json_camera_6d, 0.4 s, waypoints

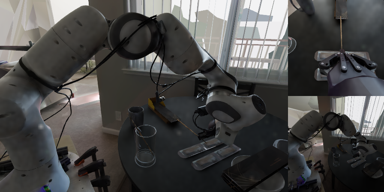R 279 202 816, -28 51 81, 90 -16 41, 5. Camera 562, 1 -92 -39
{"arm": {"position": [0.279, 0.202, 0.816], "rotation": [-0.339, -0.845, 0.414, 0.899, -0.161, 0.407], "gripper": 0.005}}

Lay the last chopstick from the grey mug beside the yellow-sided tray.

{"arm": {"position": [0.281, 0.212, 0.830], "rotation": [-0.354, -0.826, 0.439, 0.897, -0.166, 0.411], "gripper": 0.000}}
